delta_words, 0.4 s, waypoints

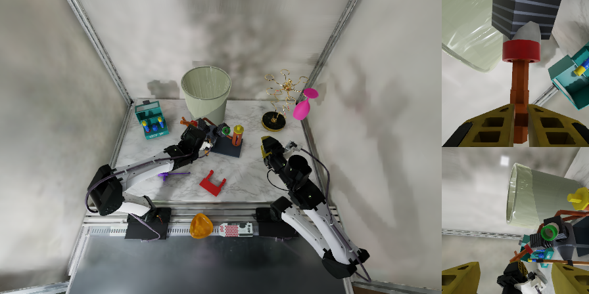R 184 622 391, -41 13 90, 21 98 -4, 54. L -131 706 521, -16 31 94, -59 73 -35, 9. Camera 952, 2 86 51, 100 -2 0

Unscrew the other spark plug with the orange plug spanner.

R right 0 open 1 L left 10 up 9 near 8 tipnear 1 tipleft 1 close 9
